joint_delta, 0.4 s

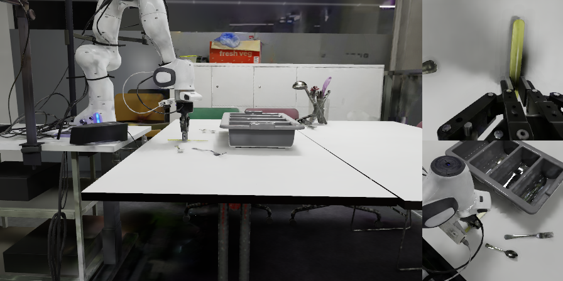R joints -12 17 1 -152 0 170 -11, 404 -84 17, 0 -1 -100, -1 100 -1, 13. Camera 607 -1456 266, -6 98 -18, 100 6 0

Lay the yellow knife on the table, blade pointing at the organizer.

R498501502500504501496514
